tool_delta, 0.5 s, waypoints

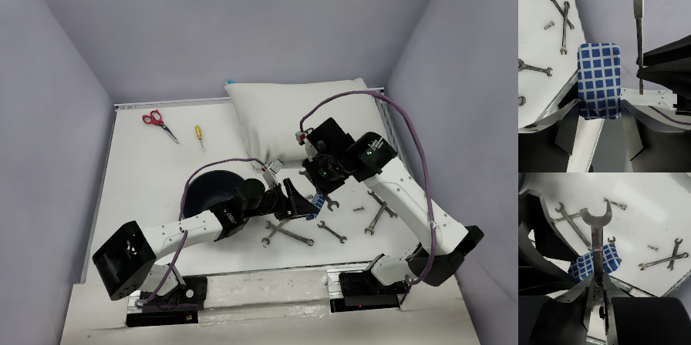R 158 708 331, -21 93 30, 83 1 55, 12. L 131 763 291, 93 23 28, 28 -95 -14, 53. Camera 969, -1 88 47, 100 1 0

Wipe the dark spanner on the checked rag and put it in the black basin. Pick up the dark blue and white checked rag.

R500500500500500500488 L506494490500504499459
